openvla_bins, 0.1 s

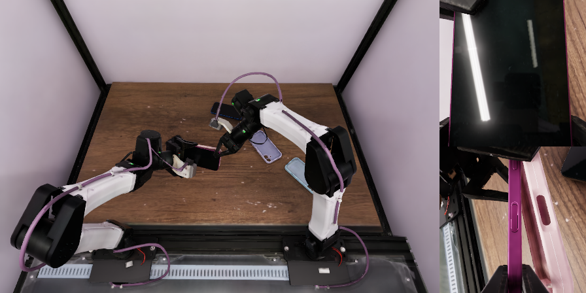R -7 24 811, -69 60 40, 28 -28 92, 8. L -94 29 843, 75 -12 66, -14 93 33, 75. Camera 845, 1 -54 -84

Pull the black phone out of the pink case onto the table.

130 130 124 127 133 130 0 127 128 128 128 127 128 172
